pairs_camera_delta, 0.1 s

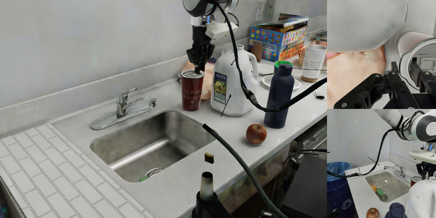R 139 -152 1131, 0 88 47, -73 32 -60, 25. Camera 550, 0 -88 -47

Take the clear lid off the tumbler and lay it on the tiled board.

position x=+1 y=+1 z=+0 rotation rx=-0.4 ry=+0.2 rz=-0.4 grip=-25
